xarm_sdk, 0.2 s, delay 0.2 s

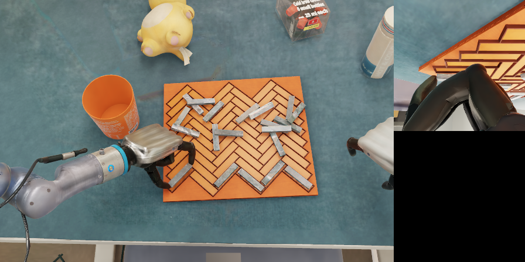R 302 -260 86, -22 27 -94, 77 64 0, 71, tips -38 86 122, -51 143 130, -52 80 88, -62 79 67, -76 79 55. L 304 104 27, -43 -51 -74, 76 -64 0, 60, tips 22 87 123, 39 138 134, 41 76 89, 54 80 72, 68 78 57. Camera -3 -3 862, 44 8 -90, 5 -100 -6
right.set_servo_cartesian([302.2, -259.5, 86.4, 179.9, -20.4, 130.0])
right.set_gripper_position(579)
right.move_thumb(-38.1, 85.6, 121.8)
right.move_index(-51.0, 142.9, 130.5)
right.move_middle(-51.9, 79.7, 88.1)
right.move_ring(-62.2, 79.0, 67.5)
right.move_little(-76.4, 79.4, 55.1)
left.set_servo_cartesian([303.7, 104.3, 27.5, -179.9, 42.1, 50.0])
left.set_gripper_position(499)
left.move_thumb(21.8, 87.1, 123.1)
left.move_index(39.3, 137.8, 134.1)
left.move_middle(41.4, 76.3, 89.0)
left.move_ring(54.4, 79.9, 72.3)
left.move_little(68.3, 78.0, 56.8)

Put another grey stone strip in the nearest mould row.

right.set_servo_cartesian([302.2, -259.4, 86.4, 179.8, -20.5, 130.0])
right.set_gripper_position(625)
right.move_thumb(-37.8, 86.2, 121.3)
right.move_index(-51.0, 142.5, 130.5)
left.set_servo_cartesian([302.4, 103.9, 22.7, -179.9, 41.8, 49.6])
left.set_gripper_position(353)
left.move_thumb(21.8, 87.0, 123.2)
